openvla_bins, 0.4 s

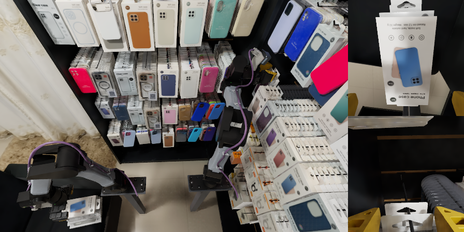R 430 -201 756, 100 -6 -6, 1 80 -60, 49. L -517 429 836, -6 64 77, -18 -76 62, 92. Camera 1192, 2 -60 -80

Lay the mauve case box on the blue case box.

106 125 120 127 121 116 123 114 92 130 130 108 146 255
